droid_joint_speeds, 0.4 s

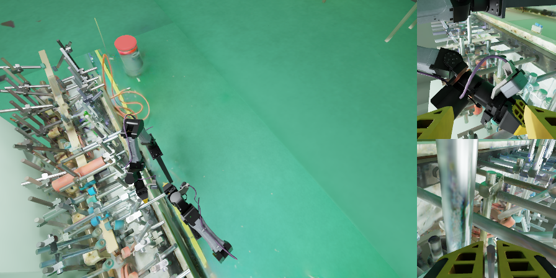R joints 54 97 36 30 -24 -116, 192 64 974, 13 87 -47, -14 49 86, 6. L joints -77 14 26 -36 3 94, 39 105 1089, 15 -90 -40, -3 40 -91, 54. Camera 8 502 2270, -25 -41 -88, -85 53 0

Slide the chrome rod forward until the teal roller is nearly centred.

[0.00, 0.00, 0.00, 0.00, 0.00, 0.00, 1.00, -0.06, 0.07, -0.33, 0.12, -0.28, 0.04, 0.41]
